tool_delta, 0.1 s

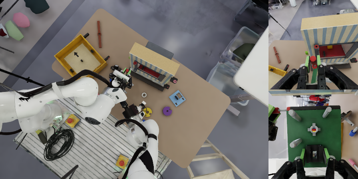R -104 1072 124, -51 1 86, 1 100 0, 45. L -44 951 230, 41 50 76, 88 -1 -47, 16. Camera 1267, 0 99 14, 100 0 0

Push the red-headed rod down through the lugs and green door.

R501501500500500500460 L531499483500500500484
